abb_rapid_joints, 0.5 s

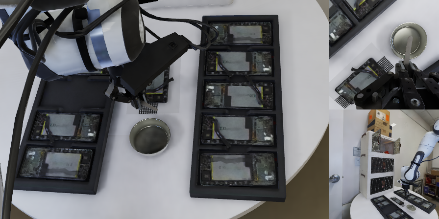R joints -8 35 5 -126 -16 155 -38, 514 -23 90, -8 -7 -99, -77 64 2, 10. Camera 0 -207 864, 53 14 -83, 8 -99 -12
MoveAbsJ [-8.4,35.2,5.5,-126.0,-16.1,155.2,-38.4], vmax, fine, tool0;
g_MoveTo 9.9;

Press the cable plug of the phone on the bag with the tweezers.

MoveAbsJ [4.4,49.2,-1.9,-99.9,-20.5,128.6,-30.4], vmax, fine, tool0;
g_MoveTo 0.0;
